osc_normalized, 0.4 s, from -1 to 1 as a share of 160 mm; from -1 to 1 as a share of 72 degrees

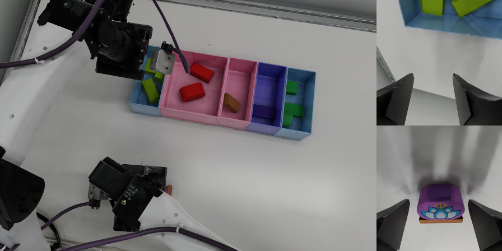R 177 96 29, -2 16 -99, 99 10 -1, 88. L 482 230 144, 29 -9 -95, -96 2 -29, 60. Camera 187 21 746, 25 4 -97, 17 -99 0

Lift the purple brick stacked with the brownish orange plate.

[0.002, -0.006, 0.002, -0.002, 0.000, 0.000, -1.00, 0.000, 0.000, -0.002, 0.000, 0.000, 0.000, -0.34]
